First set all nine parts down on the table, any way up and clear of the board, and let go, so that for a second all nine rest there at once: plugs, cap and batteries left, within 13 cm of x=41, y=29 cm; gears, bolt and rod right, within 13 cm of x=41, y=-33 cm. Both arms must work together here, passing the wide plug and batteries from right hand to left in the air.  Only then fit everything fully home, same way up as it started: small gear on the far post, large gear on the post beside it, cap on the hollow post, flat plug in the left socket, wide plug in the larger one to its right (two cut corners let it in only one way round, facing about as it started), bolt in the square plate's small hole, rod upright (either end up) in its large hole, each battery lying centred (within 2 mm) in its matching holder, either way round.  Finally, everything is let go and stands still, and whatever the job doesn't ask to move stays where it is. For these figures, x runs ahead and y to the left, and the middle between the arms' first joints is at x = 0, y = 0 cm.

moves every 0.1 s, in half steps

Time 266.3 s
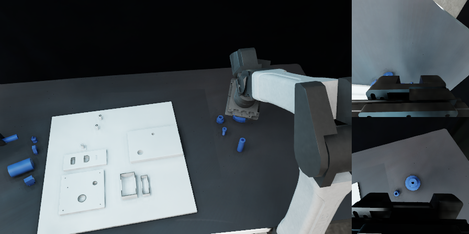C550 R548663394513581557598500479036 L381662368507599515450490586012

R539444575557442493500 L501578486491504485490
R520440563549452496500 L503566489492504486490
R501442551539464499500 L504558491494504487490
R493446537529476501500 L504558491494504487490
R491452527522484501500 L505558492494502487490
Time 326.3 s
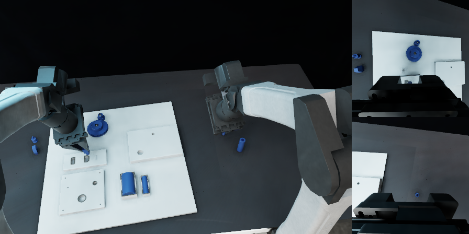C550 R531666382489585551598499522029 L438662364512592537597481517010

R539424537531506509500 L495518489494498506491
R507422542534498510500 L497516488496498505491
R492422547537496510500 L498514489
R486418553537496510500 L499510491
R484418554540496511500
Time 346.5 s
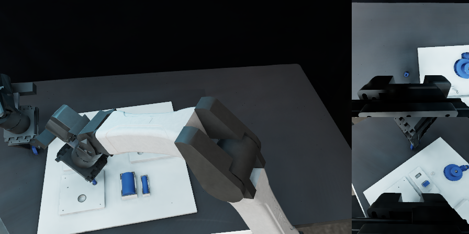C550 R442668346455586522547502588010 L398671372495590543599499514024

R505520497497500495491 L502506492
R505514497 L502506492
R505514497 L502506492
R505514497 L501504494
R505512497 L502502496
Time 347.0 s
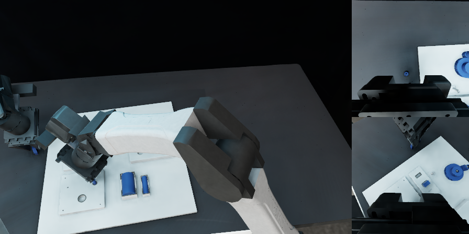C550 R442669346455587522547502588010 L399671371495590543599499514024

R505512497
R505512497
R505512497
R505512497 L500500500497500499476
R505512497 L499500498497500499476
R505512497 L500500500497500499490
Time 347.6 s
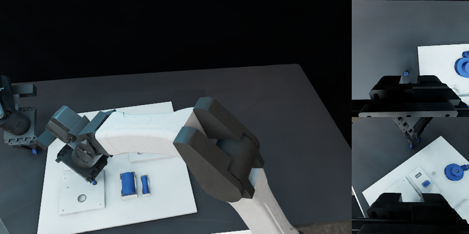C550 R442669346455587522547502588010 L399671371495590543599499514007

R505512497 L500500500497500499494
R505512497 L500500500499500498494
R505512497 L500500500499500498494
R505512497
R505512497
R505512497
R505512497
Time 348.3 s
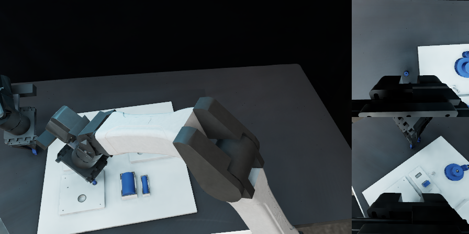C550 R442669346455587522547502588010 L399671371496591542599498514007

R505512497
R505512497
R505512497
R505512497
R507510496501500497491
R509508495
R511508495502500499491
R514506496501502502491
R517506497502502503491
R520504497502502503491
R518506496
R517506494501500502491
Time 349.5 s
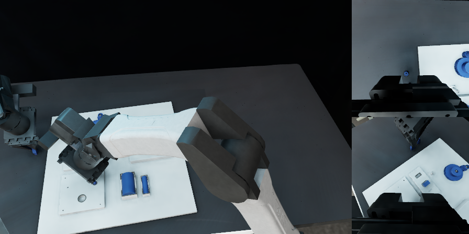C550 R442669345452584524547502588010 L399671371496591542599498514007

R516508492
R516508492
R516510492
R516510492499500498491
R516510492
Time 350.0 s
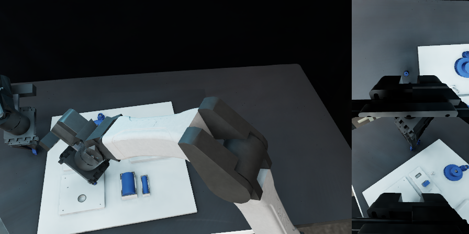C550 R442669345450583524547502588010 L399671371496591542599498514007

R516510492
R516510492
R516510492
R516508492
R516508492
R516508492
R516508492
R511496495500500496515
R506486499500500496515
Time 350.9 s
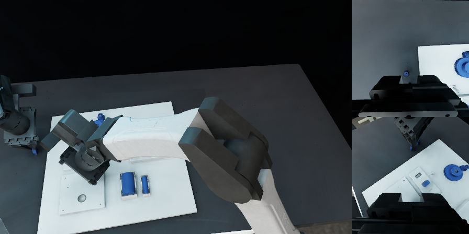C550 R442669345450583524547502588018 L399671371496591542599498514007

R506486499500500496514
R503482501
R498472504 L500482500
R493466507 L500464500
R491456508504500507500 L508436497
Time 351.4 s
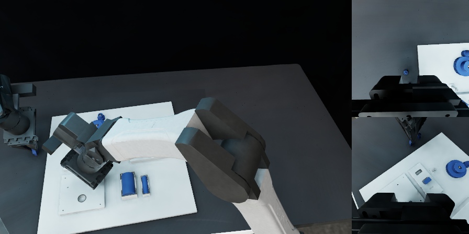C550 R444672345454586523547502588023 L399671370497591540599498514007

R487448510505500509500 L514410501
R495420510505500509500 L533406496506500501494
R504392510504500507500 L550404493509498499494
R522376512505502509500 L575422489510496494494
R537362515506504510500 L592444485513494490494
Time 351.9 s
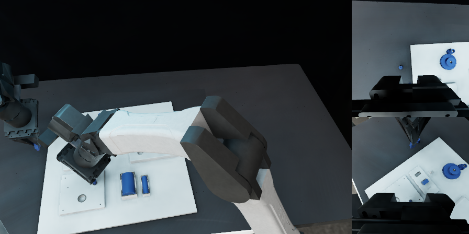C550 R444665345454586523548502588023 L406661368500592538599495513007

R563378522506512510500 L607466479511490484494
R579398529509518511500 L619486469508488479494
R607432533508526509500 L602490479509488480494
R635464532507534507500 L583490489512488485494
R648474542510542508500 L549492503512488493494
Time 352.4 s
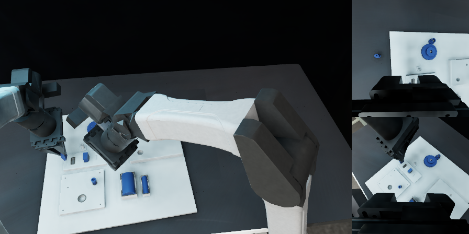C550 R464656349457586527559503581023 L425663361508594533598486516007

R649468554516548514500 L530498510510490496494
R643456564522550517500 L516498514511492498494
R643452567525552518500 L510502513510494501494
R643456567527550516500 L508508509507496500494
R646464565526550515500 L508510509506496501494
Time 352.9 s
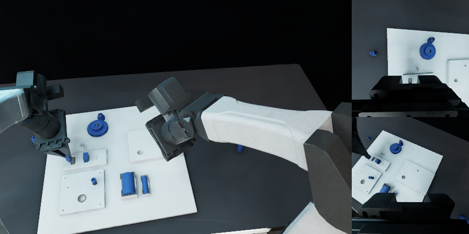C550 R496656357467584543581503558023 L427664360509594533597484518007

R648470561525548510500 L508508509506496501494
R649472558524548509500 L506508510506496501494
R651472557525546506500 L506506510506498501494
R652472556525544503500 L506504510507498500494
R639474550524538501500 L506502510507498500494
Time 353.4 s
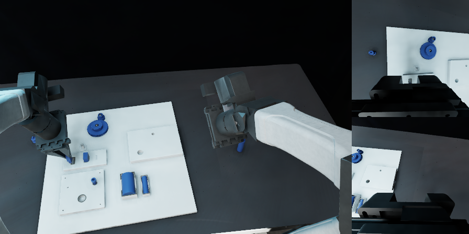C550 R529657367484581556597502525023 L427665360509594533597484519007

R626474544524532501500 L506502510508498502494
R589474534522520501500 L505500509506498501494
R563472527522512501500 L504498507
R529470520519502500500 L499494506
R511472514519498500500 L496494505
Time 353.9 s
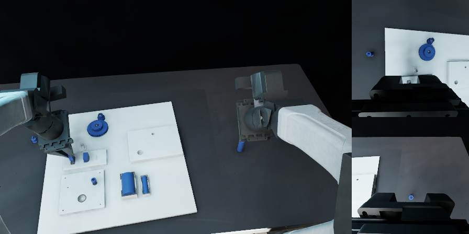C550 R545657372493579561600501510023 L428666362509593535597484519007

R505472511516496499500 L496496500
R504472510516496499500 L496496498
R503474508516498499500 L496496498
R505472509516498499500 L497496499
R505476509513498499500 L499496498
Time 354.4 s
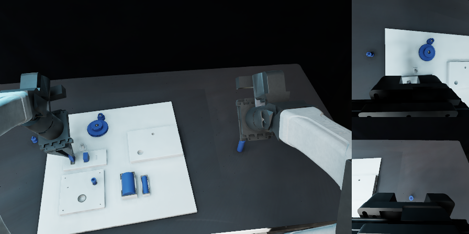C550 R545655372492577563599501511023 L428666362509593535597483519007

R504484507509498499500 L499496498
R502494503 L499496498
L499496498
R500502496 L499496498
R501502497 L499496498
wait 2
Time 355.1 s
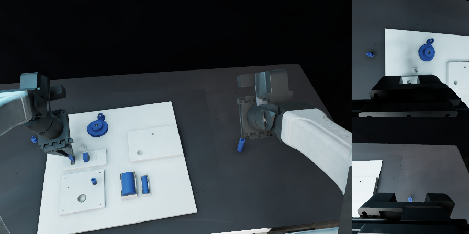C550 R546653373492574566599500512023 L428666362509593535597483519007

hold
hold
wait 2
R499512503497502499508 L499502498
R499524506494502499508 L499504498
R496540509490500499505 L501508497
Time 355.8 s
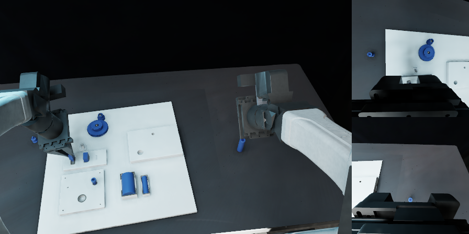C550 R546654373492574566599500512031 L428665362509593535597484519007

R493558511486500499500 L501510497
R494552509487500498500 L500508500
R495546508490500499500 L499506503499500498494
R494538509493500500500 L499508506
R494534509493500500500 L500508504
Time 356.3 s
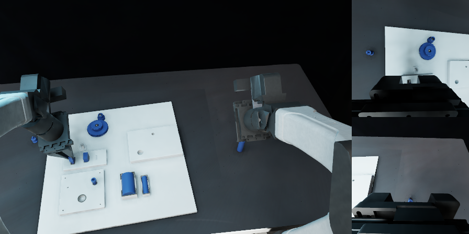C550 R546661374493578562599500512031 L428666361509594534597484519007

R494538506491500501500 L500510504
R496536505493500500500 L500512504497500499494
R494536506493500500500 L499512503
R495532503493500500500 L499514503
R495532503493500500500 L499514503
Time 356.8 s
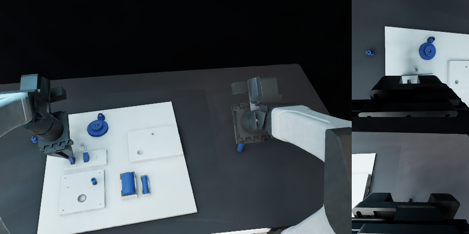C550 R545664375493580560599500512031 L428666361509594534597484519007

R495532503493500500500 L499514503
R495536503491500501500 L499514503
R496534500493500500500 L499514503
R496526500493500500500 L499514503
R496520500 L499512503
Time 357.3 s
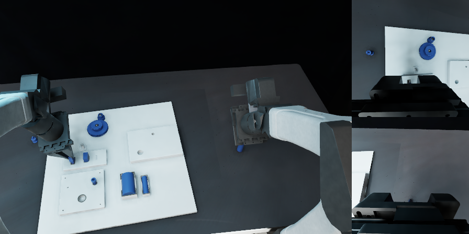C550 R545667375493581558599500512031 L428666361509594534597484519007

R497518502 L499512503
R497518502 L499510503
R497516502 L500508504
R497512502 L499502506
R496504505 L499502506
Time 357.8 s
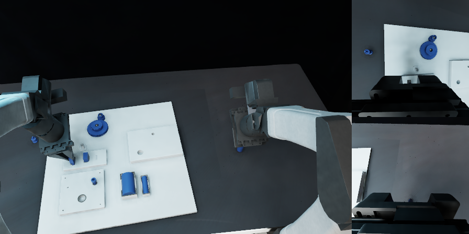C550 R545670375493583556599500512031 L428668360509594533597484520007

R496498505 L499502506
R499496506 L499502506
R499496506 L499502506
R500496504 L499500506
R499496506 L499500506
R500496504 L500502504
R500496504 L499502506
R500496504 L499500506
R499496503 L499500506
L500502504
L499500506
L499500506
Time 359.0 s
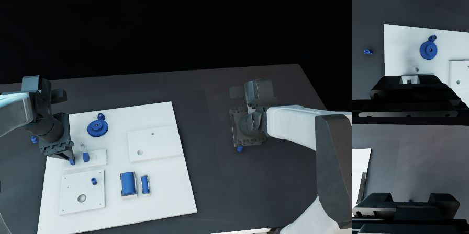C550 R545670375493583556599501512031 L428668360509594533597484520007

R500498500502500499469 L499500506
R501498502502502499469 L499500506
R500498500500500500483 L499500506
R500498500500500500488 L499500506
R500500500500500500488 L499502506
R500500500500500500488 L499500506
L500500504
L500500504
L499500506
L499500506
L499500506
L499500506
L499500506
L499500506
L492502510502498503494
L486502511501498506494
L482502513503496508494
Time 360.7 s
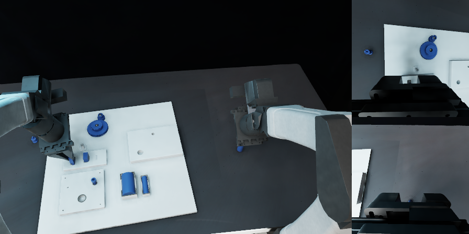C550 R545669375493582556599501511014 L428668361509594533597484520007

L482502513503496508494
L481502514504496510494
L474502516506496513494
L469502519507494515494
L471502518506494513494
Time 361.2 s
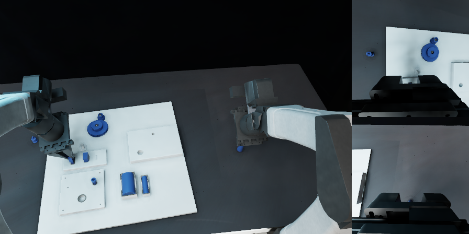C550 R545669375493582556599501511014 L427668362507594534597485520007

L476498510505496511494
L476494510506496513494
L476494510506496513494
L476494510506496513494
L476494510506496513494
L476494510505496511494
L476494510505496511494
L476494510505496511494
L482496509507498515494
L486498508511498517494
L490500506512498519494
L493500504513500518494
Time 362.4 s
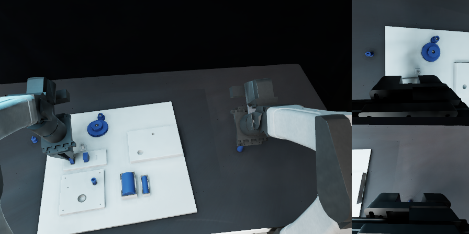C550 R545669375493582556599501511014 L427670362504594534597489520007

L495498503512500516494
L497498499511498514494
L500500496508498514494
L503502493508498514494
L504504491507500512494
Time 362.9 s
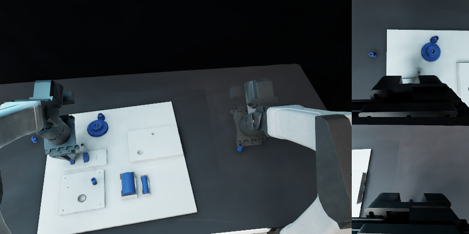C550 R545669375493582556599501511014 L428670362495592539598497519007

L507506489506500510494
L507506489503500505494
L504506488
L504506488
L507506489
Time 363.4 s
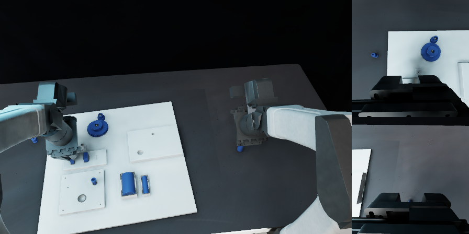C550 R545669375493582556599501511014 L428670361492591541598501518007

L507506489
L507506489
L507506489
L507506489
L505494492499500498514
L502484496499500498514
L502484496499500498514
L509484495499502494500
L513486494499504491500
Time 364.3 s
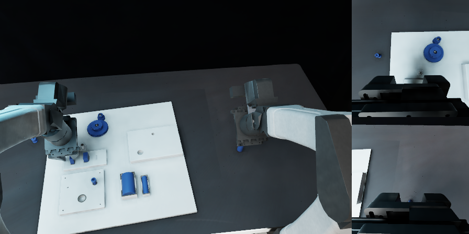C550 R545669375493582556599501511014 L426670362488590541598504520022

L516486495499504491500
L516478495499504491500
L514470496499504491500
L509446499499504491500
L504422500499504491500
L492420503496504490500
L482428502496502490500
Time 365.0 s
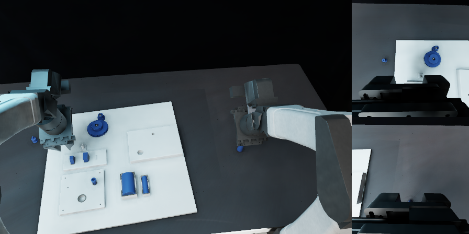C550 R545669375493582556599501511014 L423662366487589543597504522022

L467454504491500489500
L458478507487500487500
L435502524483496484500
L418522534480494482500
L419526536478494480500
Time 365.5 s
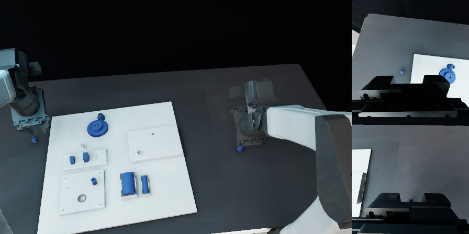C550 R545669375493582556599501511014 L403658376481589541594505533022

L429518534480496479500
L463510520485502479500
L488506507486504481500
L519508488486508481500
L532510483487510480500
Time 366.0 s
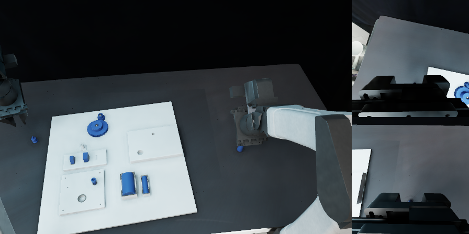C550 R545669375493582556599501511014 L389658383479591536592505539022

L540512480488510481500
L539510483491510482500
L538508486491510482500
L534508486491510482500
L530508488493508485500
